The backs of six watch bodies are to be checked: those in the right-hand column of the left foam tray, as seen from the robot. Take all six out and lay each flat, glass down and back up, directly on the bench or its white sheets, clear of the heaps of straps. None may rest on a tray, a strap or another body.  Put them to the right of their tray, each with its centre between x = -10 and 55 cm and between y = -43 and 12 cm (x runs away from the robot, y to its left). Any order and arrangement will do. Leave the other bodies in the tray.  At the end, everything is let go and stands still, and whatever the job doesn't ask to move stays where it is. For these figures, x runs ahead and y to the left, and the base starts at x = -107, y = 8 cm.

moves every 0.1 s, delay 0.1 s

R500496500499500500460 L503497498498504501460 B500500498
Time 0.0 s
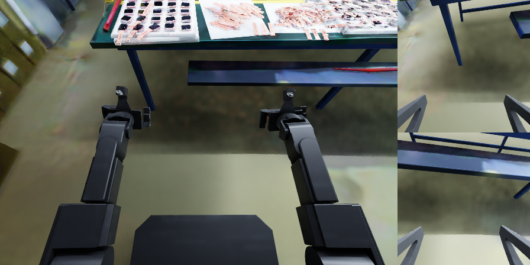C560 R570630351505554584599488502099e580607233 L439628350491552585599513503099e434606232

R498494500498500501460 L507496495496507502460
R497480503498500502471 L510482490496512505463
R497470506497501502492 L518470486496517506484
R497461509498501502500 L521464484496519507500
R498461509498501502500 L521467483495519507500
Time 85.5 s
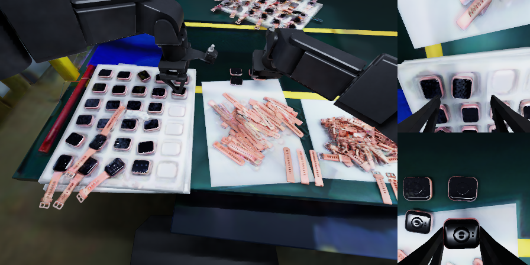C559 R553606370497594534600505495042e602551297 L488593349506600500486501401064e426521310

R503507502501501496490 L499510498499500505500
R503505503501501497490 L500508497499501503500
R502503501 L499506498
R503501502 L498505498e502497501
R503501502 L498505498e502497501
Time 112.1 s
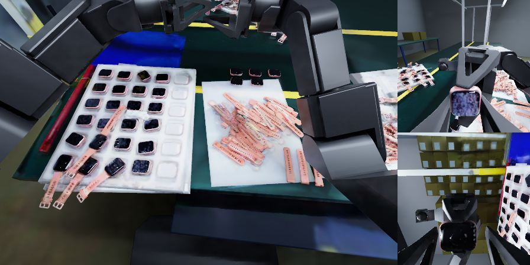C559 R503542356401501514501600500061e581577289 L506541356598500522522500402035e408551292

R499498499501500500472
R499498500501500500483
R499500500500500500492
R499500500500500500492
R499500500500500500492
L500499500500500500515
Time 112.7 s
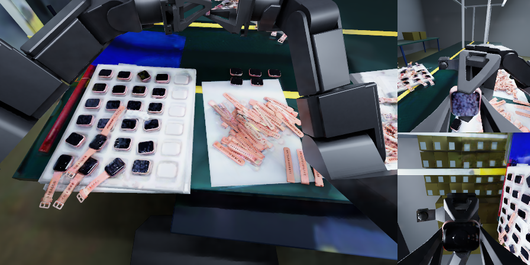C559 R503542356401501514501600501043e581577289 L506542356598500522522500402035e408551292

L500500500500500500515
L500500500500500500511
hold
hold
hold
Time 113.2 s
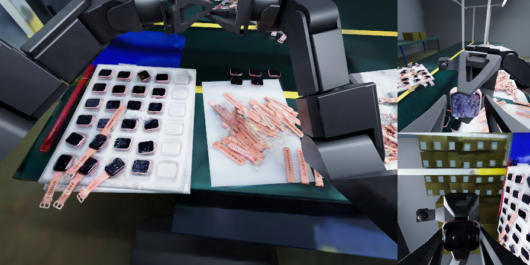C559 R502541356401500514501600501043e581577289 L506541356598500522522500402048e407551292

hold
R506501501500500497490 L495500499
R512501502500501495490 L491499498
R525505506502502489490 L481498496
R537507508503503484490 L473498494
R532505508502503486490 L474499495
R528508506502502487490 L477499494
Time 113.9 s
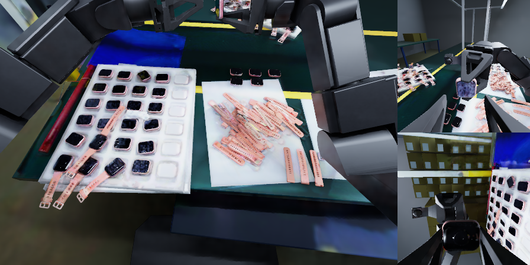C559 R512545358402515517515599501043e589572289 L500540356597499522522500403048e404550290

R528514505502501485490 L477500489
R524512505501502487490 L479501491
R531513508501504486490 L477503494
R530516507501502485490 L480503491
R525514506501502488490 L482504493
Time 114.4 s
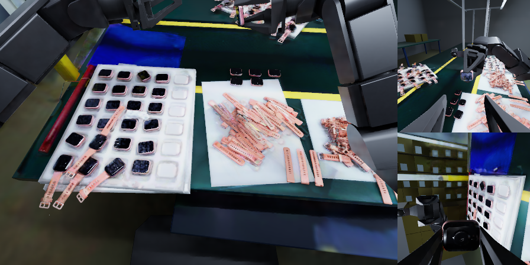C559 R523551360409536519537593503043e599565289 L491538354598498522522501402048e398547286

R529516508501503487490 L484504494
R530521507501503484490 L487503493
R527517506500503487490 L489504494
R528517506500503487490e520480497 L491504495
R529521507501502485490e519478498 L494504495
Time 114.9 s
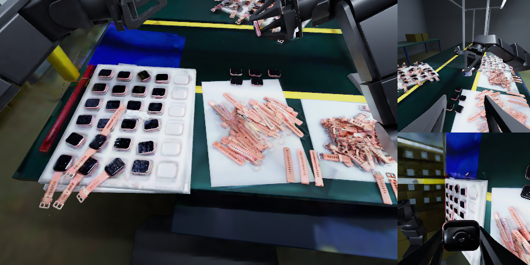C559 R534559362420555523557582503043e608558288 L484537352597499522522501403048e394546282

R528517507500503487490 L495505495
R529519507500504487490 L496505496
R528523506501503484490 L497505496
R524520504500502487490 L498504496
R527520505500503487490 L498504496
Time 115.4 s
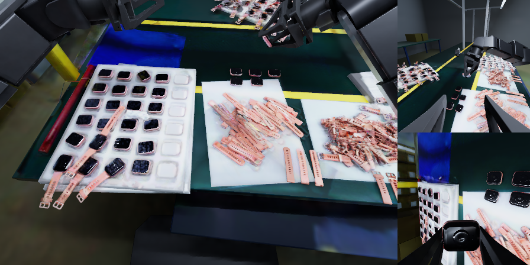C559 R545569365436572527575566503043e614552287 L483537352598499522522501402048e393545282

R529523507501503485490 L498504496
R524519505500503488490e509485499 L499503497
R526521505500503487490e508486499 L500501498
R529523505501503484490
R524521504500503488490
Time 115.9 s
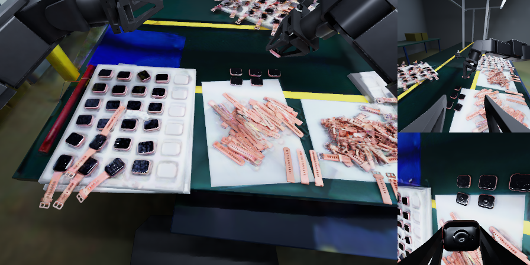C559 R555580367454584530588547502043e616547287 L483538351598499522522500402048e393546281

R522524502500503488490
R526528505501504484490
R522525502499503488490
R520525503499503488490
R519525504501503487490
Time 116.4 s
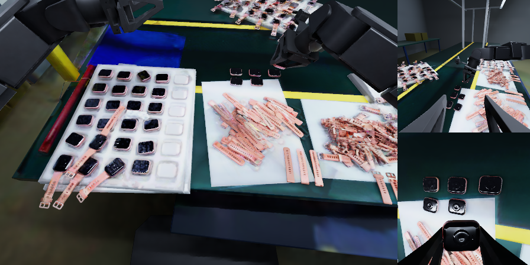C559 R564592368475591533596526499043e616547288 L483538351598499522522500402048e393546281

R515526501500503488490
R510516500500502493490
R503514500499500495490
R503516501499501494490
R503517500499501494490
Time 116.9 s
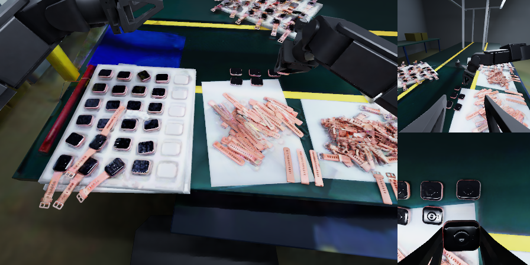C559 R570599370491593535599511496043e615547289 L483538351598499522522500402048e393546281

R502514500500501495490
R504513499500501496490
R504513498499501496490
R504513498499501496490
R502512499499501496490
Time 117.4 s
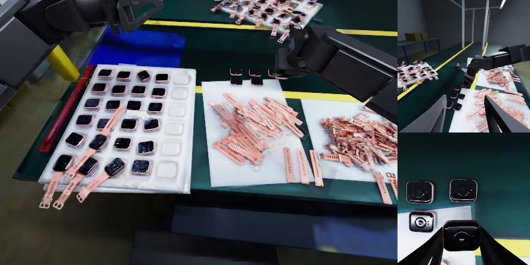C559 R571604370498593536600504495043e613548290 L483538351598499522522500402048e393546281

R502511499499501496490
R501508499
R502505499
R503504499
R503504499
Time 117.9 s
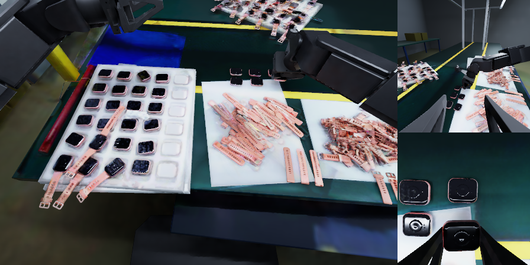C559 R571606370502593535600500495043e611548291 L483538351598499522522500402048e393546281

R502504499
R501502499
hold
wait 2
R500504500
R500508500
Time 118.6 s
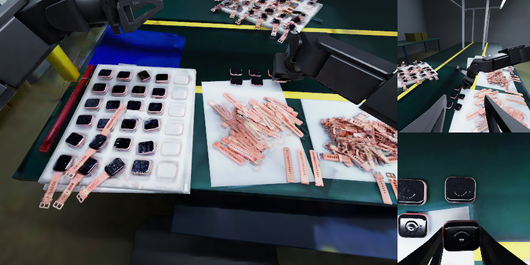C559 R571607370502594535600500494043e611549291 L483538351598499522522500402048e393546281

R500512499
R499513499
R499509500
R500506500
hold
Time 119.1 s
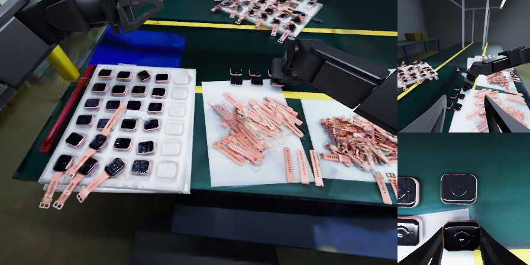C559 R572612370503594535600499494043e610551291 L483538351598499522522500402048e393546281

hold
R498500500500500501515
R498499500500500501515
R499500500500500501512
hold
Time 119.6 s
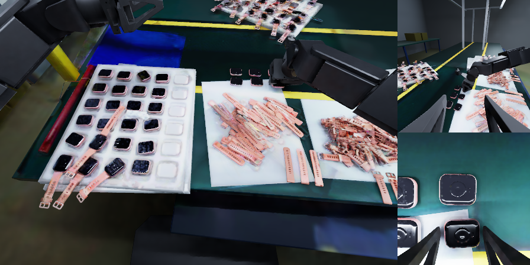C559 R572612370503594535600499494055e610551291 L483538351598499522522500402048e393546281

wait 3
R500492500
R500486500
R501466498
R502447497
R506435495504499500500
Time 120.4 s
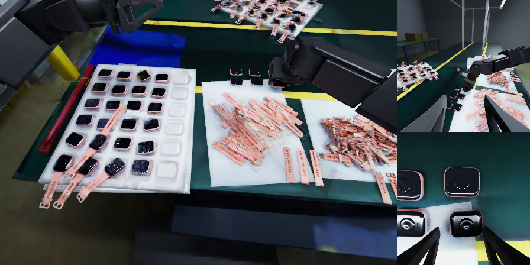C559 R570607368502595532600500494056e611549291 L483538351598499522522500402048e393546281

R510438490504499499500
R508450484502498499500
R507457482
R506470486
R506479490
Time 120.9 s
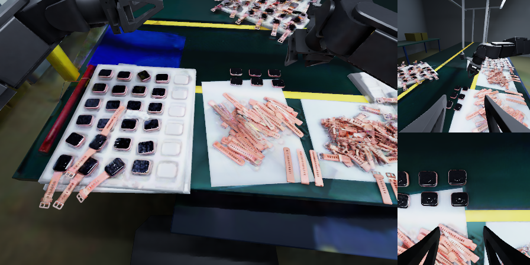C559 R573584361502594533600500494056e620538288 L483538351598499522522500402048e393546281

R504489495
R503492498e505488498
R504494500e504489499
R505493500
R505495500
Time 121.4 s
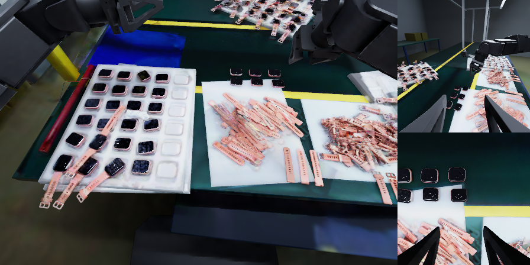C559 R574581359502594534600500495056e622534287 L483538351598499522522500402048e393546281

R504496500
R503496500
R501497500
hold
hold
